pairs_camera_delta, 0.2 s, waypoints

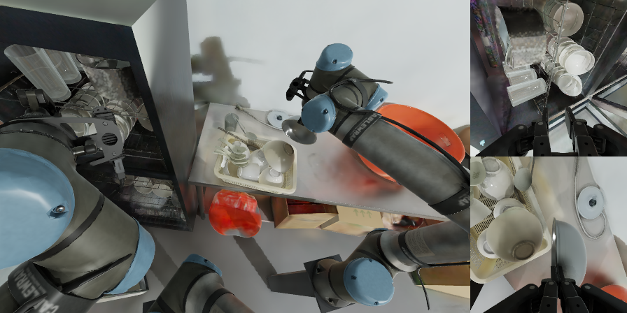R 274 -141 754, 6 34 94, 55 -80 25, 3. L -340 -61 356, -57 -32 76, 1 92 40, 26. Camera 838, 10 -56 -82

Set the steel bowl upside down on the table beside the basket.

R: position x=+2 y=-1 z=+10 rotation rx=+1.3 ry=-1.2 rz=+0.4 grip=-3 | L: rotation rx=+0.0 ry=-0.1 rz=+0.0 grip=-1
